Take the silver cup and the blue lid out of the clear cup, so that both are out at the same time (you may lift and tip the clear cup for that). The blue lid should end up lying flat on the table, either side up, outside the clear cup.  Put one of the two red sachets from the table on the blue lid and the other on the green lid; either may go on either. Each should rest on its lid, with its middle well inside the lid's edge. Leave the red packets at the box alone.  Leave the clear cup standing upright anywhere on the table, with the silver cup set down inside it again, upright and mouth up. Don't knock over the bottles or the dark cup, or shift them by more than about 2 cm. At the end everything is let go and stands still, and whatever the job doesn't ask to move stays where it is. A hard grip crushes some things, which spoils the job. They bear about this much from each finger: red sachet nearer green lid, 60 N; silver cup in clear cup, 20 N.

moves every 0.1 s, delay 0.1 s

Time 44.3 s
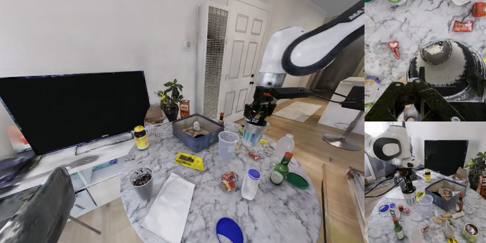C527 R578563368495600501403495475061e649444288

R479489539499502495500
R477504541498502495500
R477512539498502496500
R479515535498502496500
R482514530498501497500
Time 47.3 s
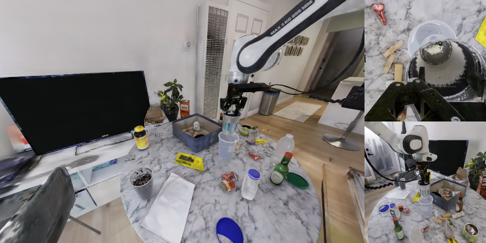C527 R562567392498600500403498477061e629451306

R500506501
R500513502
R501527502
R501539503
R500548504
R501553503
R501554502
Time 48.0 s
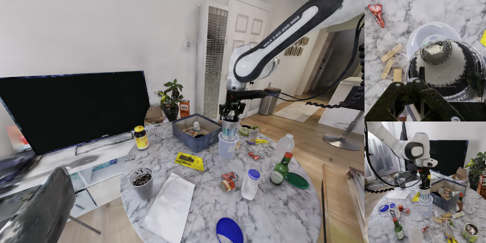C527 R563577392499600498402499478061e625453309

R501552502
R501550501
R501549500
R501543498
R502538497
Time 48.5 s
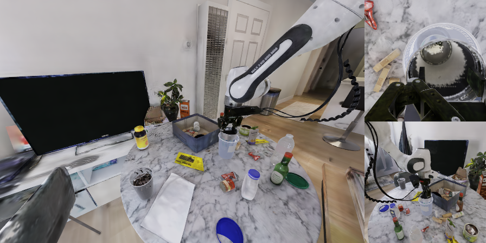C527 R563596392500600499402500478061e617460315

R502527497
R503519497
R502510498
R501504498
R501501498502499502460
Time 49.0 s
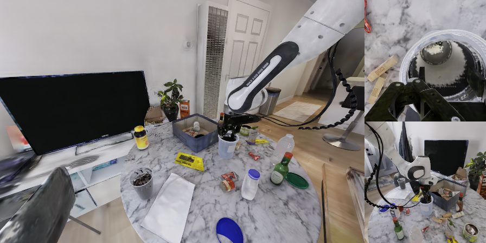C527 R564606392501600499402500478061e614464319

R500500498502499502460
R500500498502499502460
R502500497501499502469
R503499497501500501478
R500500500500500500487
